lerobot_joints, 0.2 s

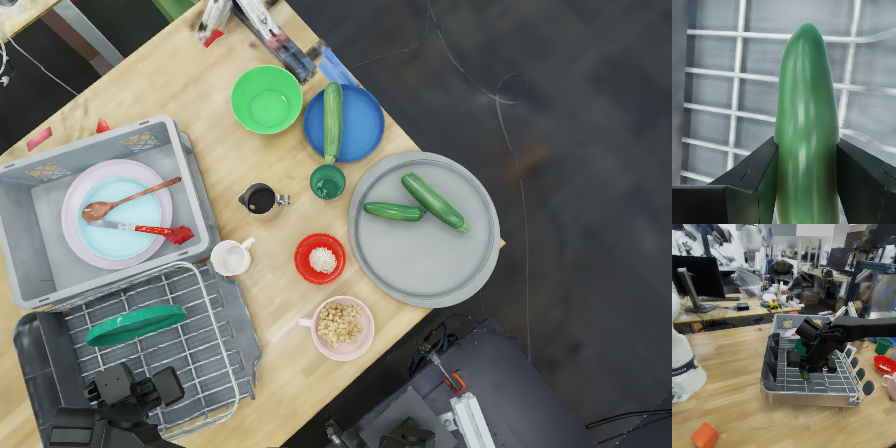R joints 40 137 116 -48 3 56, 425 347 109, 31 20 -93, -23 -93 -27, 23. Camera 331 -94 1054, 9 -8 -99, -65 -76 0
{"j1.pos": 40.1, "j2.pos": 136.6, "j3.pos": 115.9, "j4.pos": -48.1, "j5.pos": 2.9, "j6.pos": 55.6, "grip.pos": 27}

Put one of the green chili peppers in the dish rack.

{"j1.pos": 40.1, "j2.pos": 138.3, "j3.pos": 115.9, "j4.pos": -46.4, "j5.pos": 3.1, "j6.pos": 55.7, "grip.pos": 22}
